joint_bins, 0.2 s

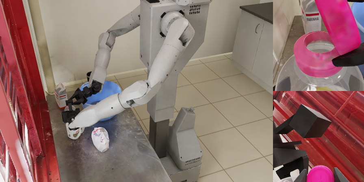R joints -48 -29 91 83 -20 3 -39, 657 74 267, 85 53 5, 38 -68 63, 29. L joints 53 30 -80 -48 52 -21 64, 669 71 188, -2 -95 -33, -100 2 -1, 64. Torso joints -148. Base. Head 0 61. Camera 755 1528 1307, -28 -77 -56, -94 34 0

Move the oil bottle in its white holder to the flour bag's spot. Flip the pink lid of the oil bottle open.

127 126 126 134 116 119 137 68 128 128 128 128 128 128 128 65 128 128 128 128 128 128
